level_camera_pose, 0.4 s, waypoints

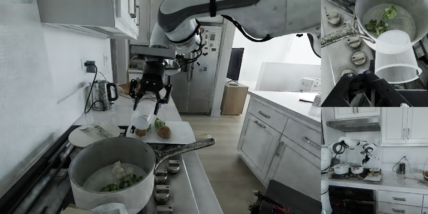R -40 190 466, -17 81 -56, -97 -4 24, 63. Camera 408, 2 35 94, 100 -5 0
R490548366483581444403496524063

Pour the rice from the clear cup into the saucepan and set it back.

R496550385488594467402493516062
